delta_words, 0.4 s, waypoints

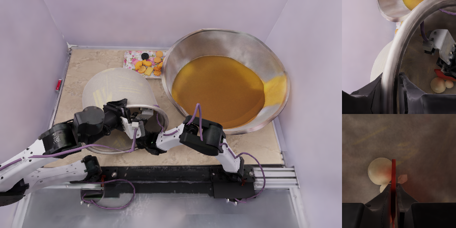R -160 889 430, -35 22 91, 83 53 19, 6. L -130 642 356, 61 35 71, 12 84 -53, 19. Camera 965, 4 89 45, 100 -4 0

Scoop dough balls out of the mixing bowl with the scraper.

R left 31 up 11 near 2 tipnear 7 cw 1 tipleft 25 close 6 L right 0 tipaway 0 close 19
